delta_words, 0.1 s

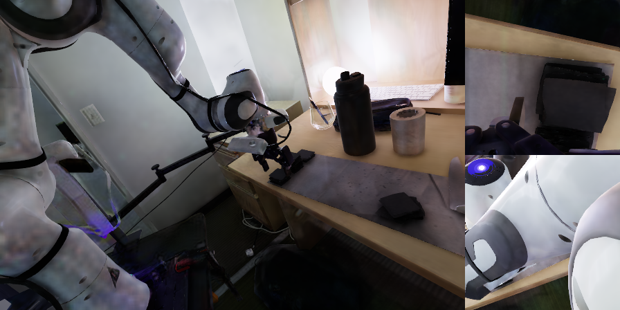R -14 425 646, 0 100 0, -69 1 73, 88. Camera 457, -18 42 89, 92 38 0

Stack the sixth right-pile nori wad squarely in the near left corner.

R right 5 up 23 near 5 cw 2 open 1
